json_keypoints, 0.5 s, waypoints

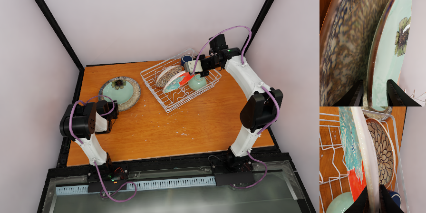R 427 -130 251, 37 64 -68, 77 20 60, 6. L 393 294 31, 87 -12 -48, 48 -8 88, 24. Camera -161 36 883, 52 -1 -86, -6 -100 -3
{"right": {"points": [383.2, -206.8, 332.5, 417.0, -133.0, 243.1, 437.3, -127.7, 259.1]}, "left": {"points": [289.2, 308.5, 88.7, 403.7, 292.2, 50.0, 382.9, 295.7, 11.6]}}

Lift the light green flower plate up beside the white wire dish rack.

{"right": {"points": [420.1, -183.0, 308.2, 437.2, -120.0, 207.0, 454.6, -114.7, 215.2]}, "left": {"points": [293.5, 309.0, 88.9, 407.3, 293.5, 47.8, 385.6, 296.5, 10.0]}}
